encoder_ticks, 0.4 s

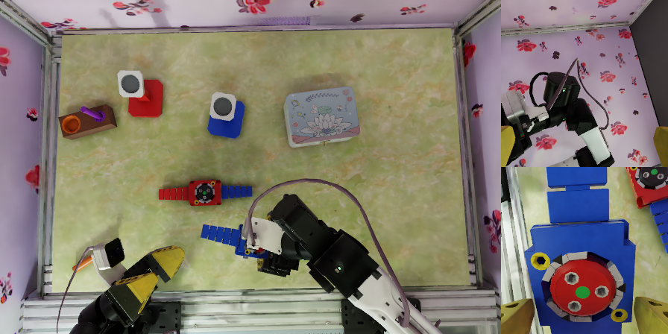R joints 43 91 73 -53 -27 -25, 204 -8 161, -10 54 -84, 95 -21 -24, 66. L joints -6 26 11 40 43 -105, 197 163 324, 57 -76 31, -23 21 95, 92. Camera 307 20 862, 9 0 -100, -2 -100 0
2539,3078,2881,1449,1741,1766,66,1976,2338,2178,2501,2542,858,92

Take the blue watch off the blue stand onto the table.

2637,3119,2850,1457,1925,1658,52,1975,2329,2178,2494,2536,863,93
